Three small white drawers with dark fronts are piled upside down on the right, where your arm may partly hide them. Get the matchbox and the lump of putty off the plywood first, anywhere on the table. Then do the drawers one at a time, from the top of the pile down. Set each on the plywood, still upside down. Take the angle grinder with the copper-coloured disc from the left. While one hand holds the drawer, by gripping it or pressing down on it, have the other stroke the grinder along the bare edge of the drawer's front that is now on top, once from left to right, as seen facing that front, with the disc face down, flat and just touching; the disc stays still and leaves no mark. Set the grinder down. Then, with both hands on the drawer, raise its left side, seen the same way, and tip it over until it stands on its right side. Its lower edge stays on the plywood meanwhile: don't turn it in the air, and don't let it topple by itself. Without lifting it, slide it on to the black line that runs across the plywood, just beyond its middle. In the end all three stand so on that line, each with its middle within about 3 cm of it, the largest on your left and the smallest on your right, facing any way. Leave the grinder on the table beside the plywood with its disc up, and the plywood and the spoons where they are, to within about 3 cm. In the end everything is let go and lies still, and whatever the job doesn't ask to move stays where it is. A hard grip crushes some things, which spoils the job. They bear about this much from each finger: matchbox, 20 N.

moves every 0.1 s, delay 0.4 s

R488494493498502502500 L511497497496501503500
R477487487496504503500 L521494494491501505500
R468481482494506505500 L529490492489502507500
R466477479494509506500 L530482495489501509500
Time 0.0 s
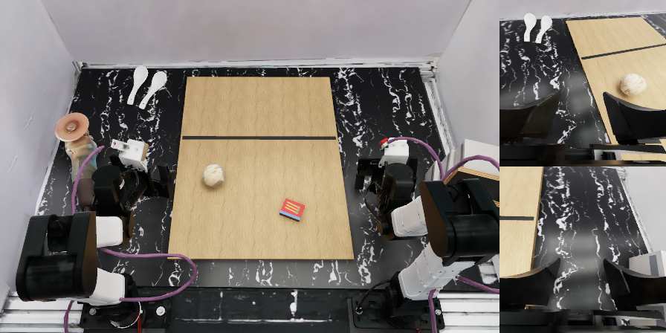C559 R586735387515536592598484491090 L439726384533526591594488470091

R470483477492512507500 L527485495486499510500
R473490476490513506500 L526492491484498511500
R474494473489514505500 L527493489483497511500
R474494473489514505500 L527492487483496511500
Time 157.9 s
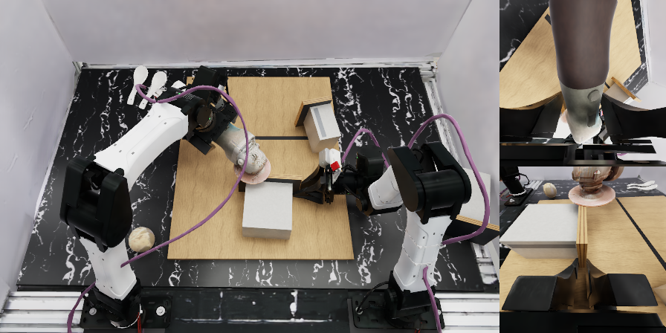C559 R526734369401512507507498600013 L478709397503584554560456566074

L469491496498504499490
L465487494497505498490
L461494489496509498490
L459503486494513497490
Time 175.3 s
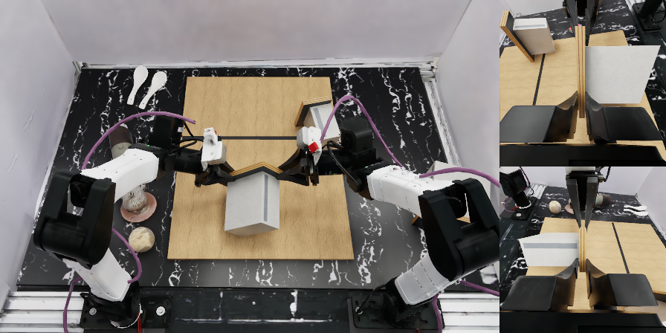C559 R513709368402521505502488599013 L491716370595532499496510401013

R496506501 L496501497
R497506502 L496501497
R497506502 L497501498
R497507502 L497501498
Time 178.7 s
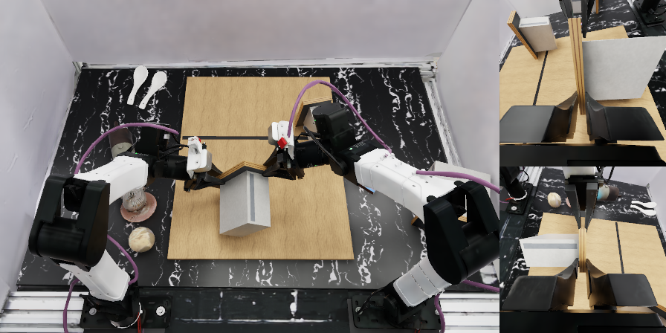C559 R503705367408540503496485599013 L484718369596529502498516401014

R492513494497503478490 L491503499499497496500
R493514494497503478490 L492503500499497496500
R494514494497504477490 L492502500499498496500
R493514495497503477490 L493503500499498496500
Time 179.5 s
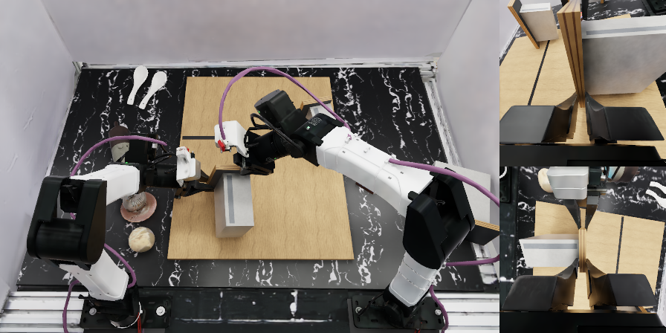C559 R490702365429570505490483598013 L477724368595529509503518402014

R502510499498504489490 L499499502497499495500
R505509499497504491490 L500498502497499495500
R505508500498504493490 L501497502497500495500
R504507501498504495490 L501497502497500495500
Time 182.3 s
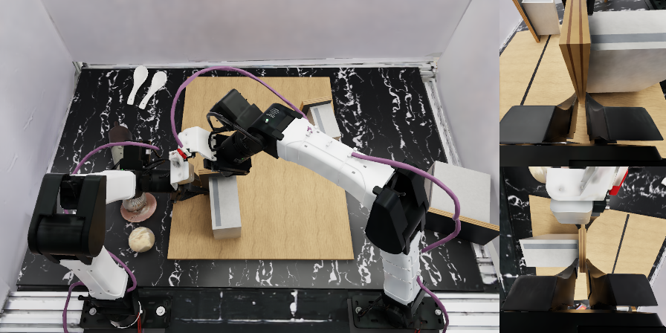C559 R481703364445583507488483598013 L474727368596526511508515401013

R518479497499504500533 L501506500501500499495
R529471496498509501529 L501507500500500499495
R535460491498512504500 L501507500500500499504
R529457487499509506500 L500506500
R533457485501512508500 L503504507
R535460486502515510500 L507502514500498501500
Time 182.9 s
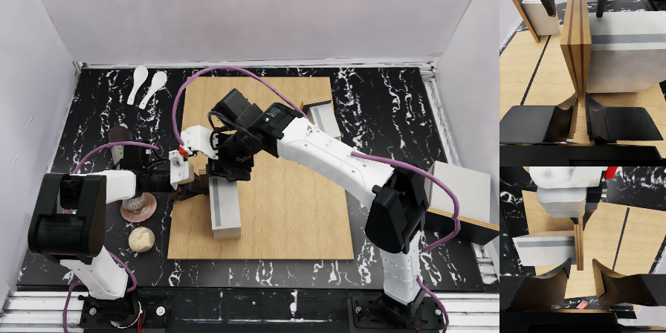C559 R484704366449585510492484598044 L474727368596526511507515401013

R541468487502519511500 L513499525500497501500
R541467492503522512500 L517497535501496502500
R538466496505523513500 L520497544503495503500
R535467496505523513500 L519497550505493503500
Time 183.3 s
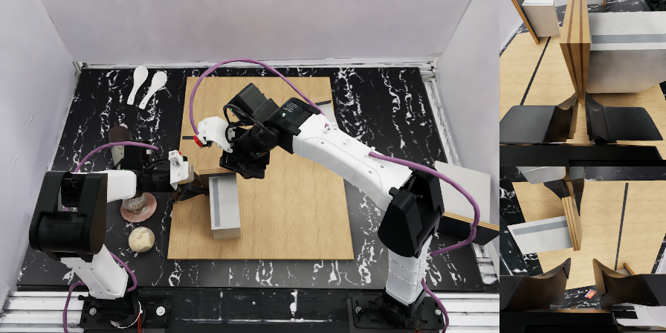C559 R495701366454587516507486599045 L475727368597524510507515401013

R535470496505523513500 L518497553506492503500
R536471496505524513500 L518497555507491503500
R537472496505524512500 L518497556508490503500
R537473496506524512500 L519497556508489504500
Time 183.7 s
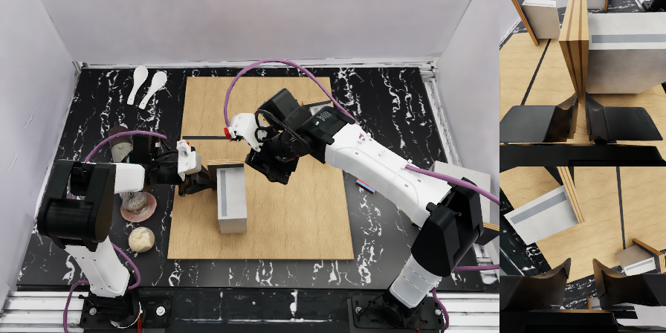C559 R510700365458587527532486594045 L480727374597523507505509401013

R537474496506523511500 L518497556508489504500
R538477495506523511500 L518497557508489504500
R538478495506523511500 L518497558508488504500
R538481493506523510500 L518497557508488503500
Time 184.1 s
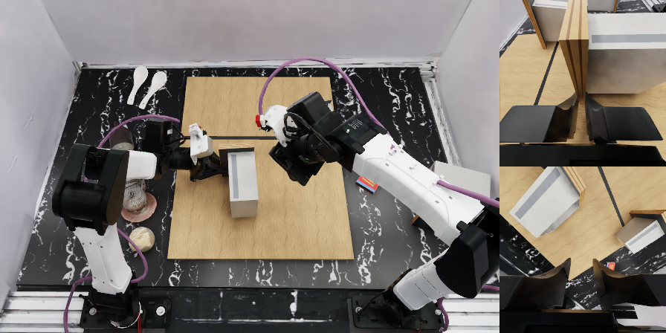C559 R524698365465585539557486581045 L486727384597522508507508401013

R537482492506523510500 L518497557508488503500
R536484491506523509500 L518497557508488503500
R537487490506523509500 L518499557507487503500
R537489488506523508500 L518500556507487503500
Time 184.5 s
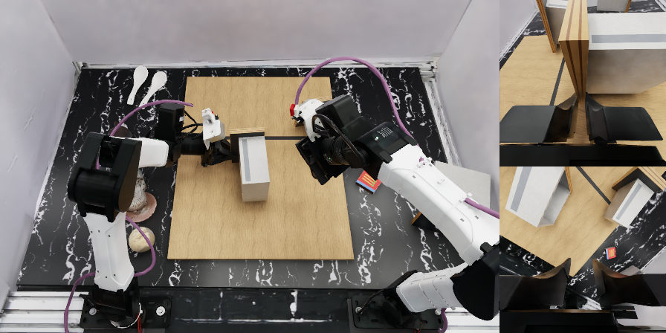C559 R538697365475583550578487561045 L492727396597523510508508401013

R537491486506523507500 L518502555506487503500
R536492486507523507500 L518503555506487503500
R536495485506523506500 L518504555505487504500
R536497484506523506500 L518505554505487504500
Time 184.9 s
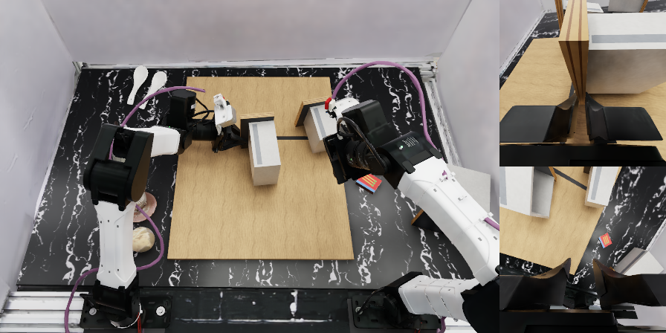C559 R552697365487581557592489537045 L498727407597523513511509401013

R536498483507523505500 L511506542504487504500
R535500482507523505500 L505506530503488504500
R535500482507523505500 L499506520503489504500
R534500483507524505500 L498506519503489504500
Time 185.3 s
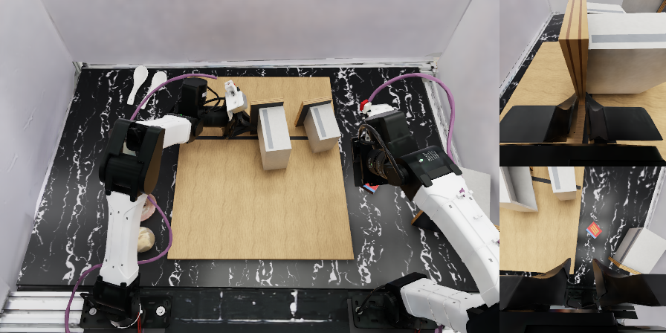C559 R565698362502579561599490510045 L505727419596522515513511402013

R534502484507524504500 L498506519503489503500
R533503483507523504500 L498506519503489503500
R531502484507521503500 L498506518504489503500
R527500487508518503500 L498506517504490504500
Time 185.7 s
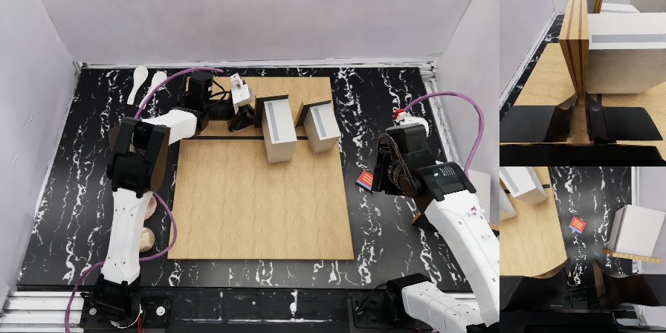C559 R578701358518577561598492482045 L507727424596522517514512402013

R521497491508515503500 L497506515504491503500
R511495496508508502500 L496506513503493503500
R508493498508506502500 L494506511502494503500
R506493499508504502500 L494506508500495503500
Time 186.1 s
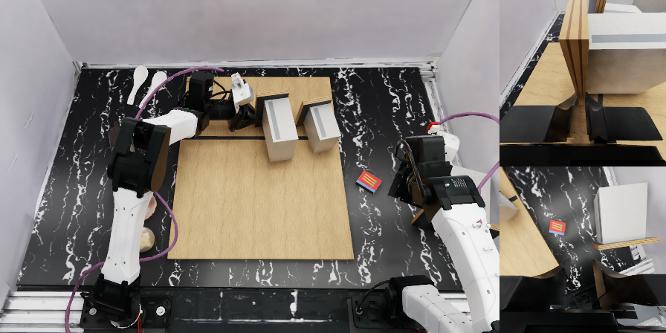C559 R590705353533577555589493456045 L508727425596522519516512402013

R508493499508505502500 L494506506500496502500
R507493499507504501500 L494506504500497502500
R505493500507503501500 L495506503499498502500
R504492500507502501500 L496506501
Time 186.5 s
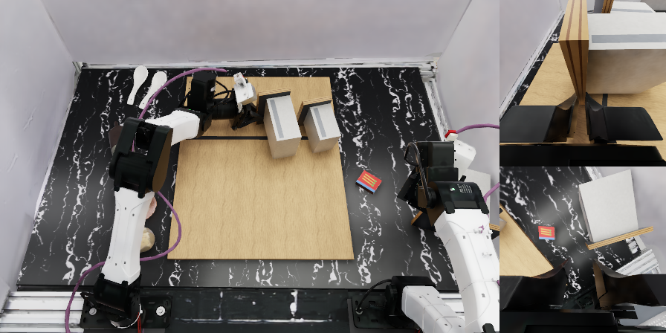C559 R596707350540576551582494444045 L509727427595523523520515403013

R505493500507503501500 L496506501
R504492501507502501500 L496506501
R501491502507500501500 L496505501
R498490503507498500500 L496505501
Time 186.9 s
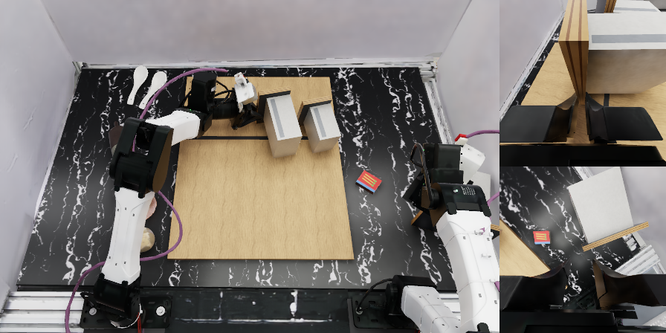C559 R599708349544576548578495437045 L509727427594523524521516403013

R497490503507497500500 L497505500
R496491503507497500500 L497505500
R496490503507497501500 L497505500
R496491503506497501500 L497505500
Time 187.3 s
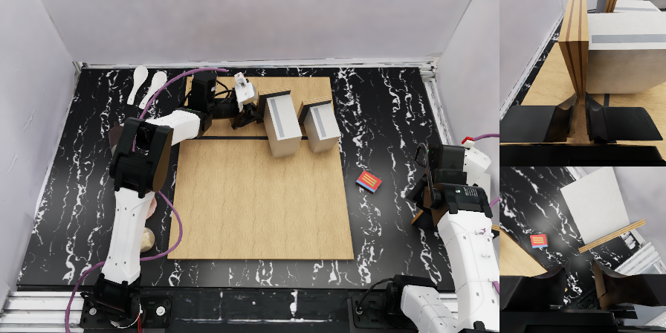C559 R601709348546576546574496433045 L509727428594523524521516403013

R496495503503497501500 L497505500
R496499503501497501500 L497505500
R497501502500497501500 L497505500
R497501501 L497505500
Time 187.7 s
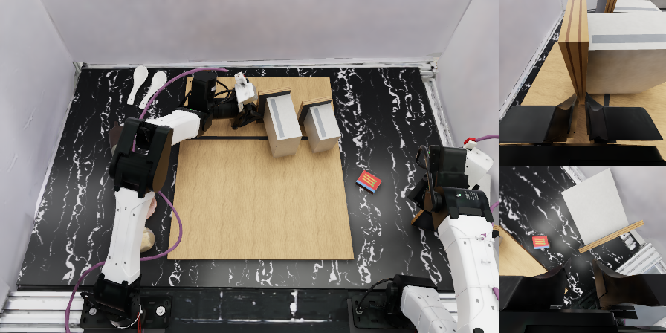C559 R601707348547574549574498433045 L509727428594523524521516403013

R498501501 L497505500
L497505500
L497505500
L497505500
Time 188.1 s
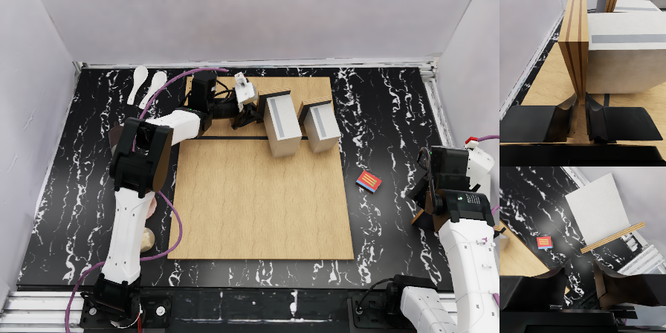C559 R601706349545573552575501434045 L509727428594523524521516403013

R504502499499508501500 L497500500499498501538
R508504498499516502500 L497496500499499501538
R511505497499524502500 L499492498500501499529
R514503495499529502500 L507478493503506495500
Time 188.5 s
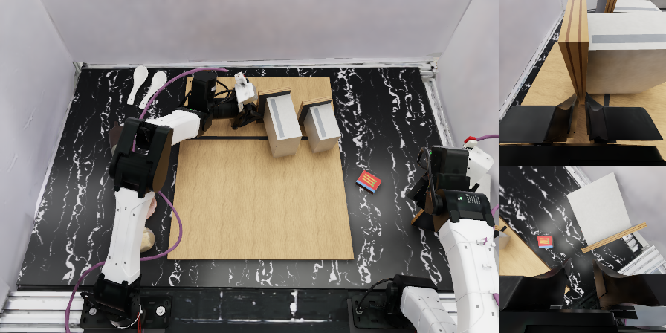C559 R600706349544573552576501435045 L509727428594523524521516403013

R516499494500532502500 L512471492506509493500
R517495495502533501500 L513469491506510492500
R517494494502534500500 L513469491506510492500
R517496492501534500500 L513469491506510492500
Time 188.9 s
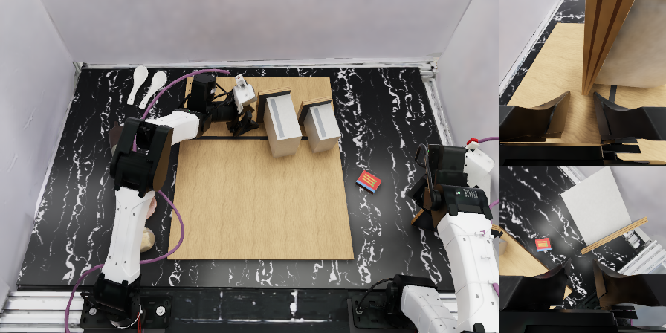C559 R602709349548575545569500427045 L504734430589532531529512405050

R518497491501535500500 L513470491506509493500
R519497490501535500500 L513470491506509493500
R519497489500535499500 L512472491505509493500
R518497489499534499500 L511474491504508494500
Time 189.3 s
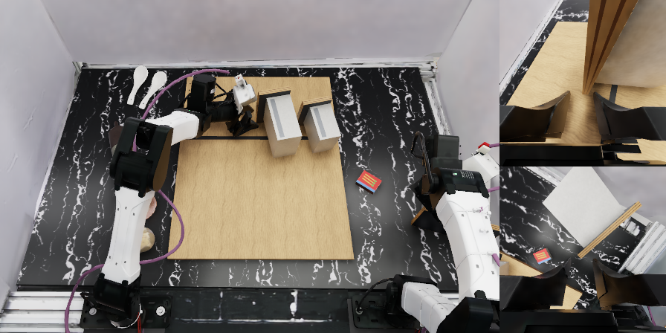C559 R605711349555578531548501412045 L504734430589533532529512405050

R519499488499534499500 L509478492503507495500
R520500486499534499500 L506483494502505496500
R524506484499533498500 L503491496500503498500
R526509483498530498500 L501500497
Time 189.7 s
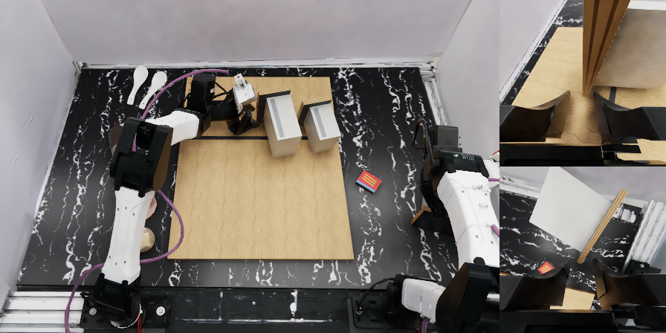C559 R608712349559580514521502402045 L505732430591529530527514405050

R521506485498522497500 L500506498
R519505487498516497500 L499506500
R516504489499511496500 L499506500
R517506489498510496500 L499506500
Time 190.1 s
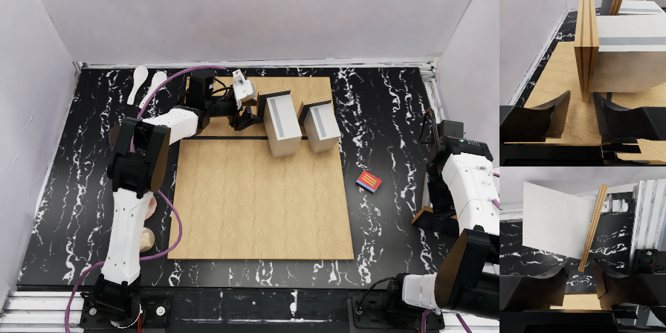C559 R613716347558582496492501400045 L507726429593524526523517404050

R515508489497509497500 L499506500
R512509489496507497500 L499505500
R511508489496505497500 L499505501
R510507489497504497500 L500504501
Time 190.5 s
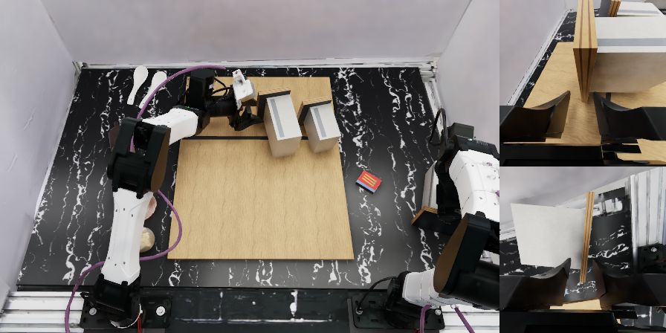C559 R618718346556582489477502403045 L507725428594524526522516404050

R511507488496503497500 L500503501
R510507488496503497500 L500503502
R508505489495502498500 L500503502
R507502490495501498500 L500503502
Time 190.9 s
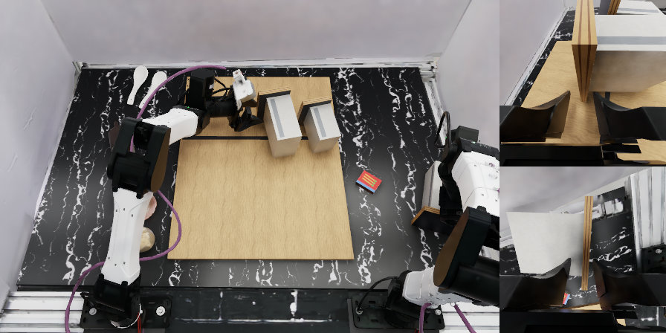C559 R620721345556582487473503404045 L507726428593525525522515404050

R505501489495501498500 L500502502
R504501488494501498500 L500502502
R503501488494502498500 L500502501
R503501488494502498500 L500502501
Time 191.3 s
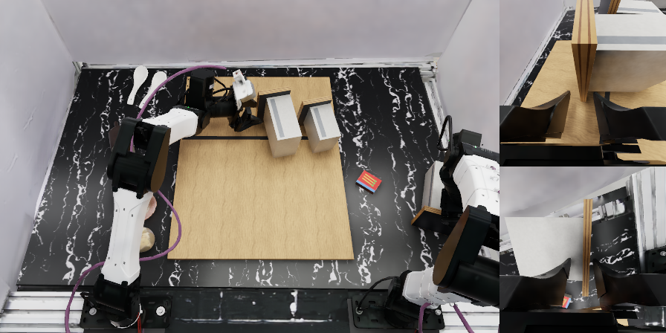C559 R622723345556582487472505404045 L507726428593525525522515404050

R503501488494502498500
R502501490495502499500
R502501491496501499500
R501501492496501500500
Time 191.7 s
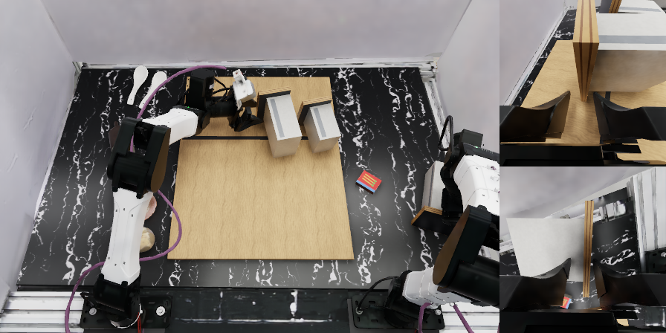C559 R622723345557581488472505404045 L507726428593525526523515404050

R500501493497501500500
R499502495
R498502496
R498502496 L500502500
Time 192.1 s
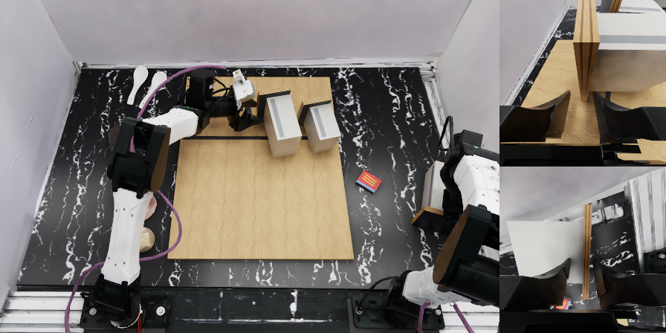C559 R623723344558580486472504404045 L507726428593525526523515404050

R498502497 L500502500
R498502497
R498502497
R498502497
